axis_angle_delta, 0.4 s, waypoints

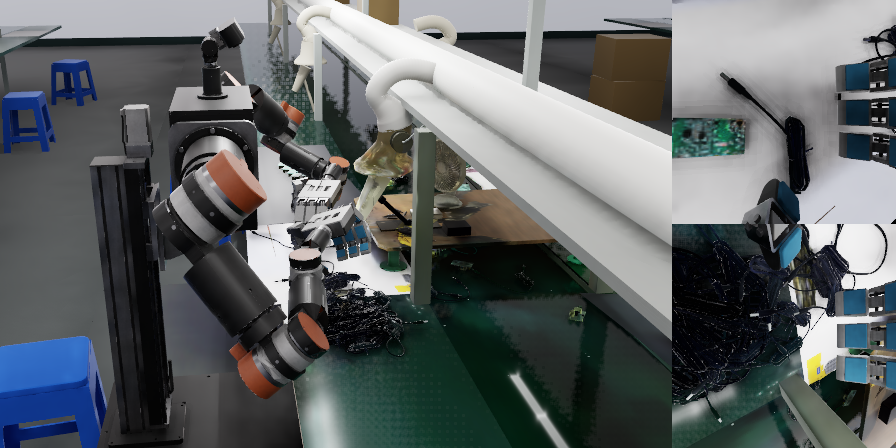R 273 -84 114, 29 -1 -96, -77 -59 -23, 53, tips -100 -59 140, -108 -125 141, -84 -144 139, -57 -160 136. L 241 276 53, 6 4 -100, 12 -99 -3, 54, tips -101 60 139, -108 130 141, -80 143 138, -50 153 133. Camera 42 -1768 838, 13 93 -34, 99 -14 0

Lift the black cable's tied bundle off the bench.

right position: 0.0 0.0 0.0; rotation: 0.14 0.03 -0.99 0.5; gripper: 5.4; thumb: 0.0 0.0 0.0; index: 0.1 0.1 0.0; middle: 0.1 0.1 0.0; ring: 0.0 0.1 0.0
left position: 0.0 -0.1 -0.3; gripper: 5.1; thumb: 0.0 0.0 0.0; index: 0.1 -0.1 0.0; middle: 0.0 0.0 0.0; ring: 0.0 0.0 0.0
